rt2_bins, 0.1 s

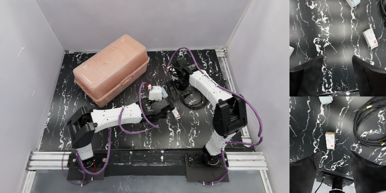R 310 -170 117, 19 11 -98, 41 -91 -2, 63. L 227 -38 115, 68 -11 -73, -6 -99 9, 62. Camera -167 12 953, 50 1 -87, 0 -100 0

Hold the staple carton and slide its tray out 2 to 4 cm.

0 126 129 123 125 134 127 105 126 123 123 130 132 129 103
